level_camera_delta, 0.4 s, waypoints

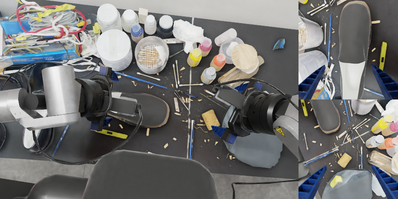R 200 967 141, -36 91 19, 48 0 88, 102. L -104 1011 179, 28 95 15, -16 20 -97, 102. Camera 1099, 0 98 17, 100 0 0

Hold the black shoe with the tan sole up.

R500500500500500500500 L514534494503500499500
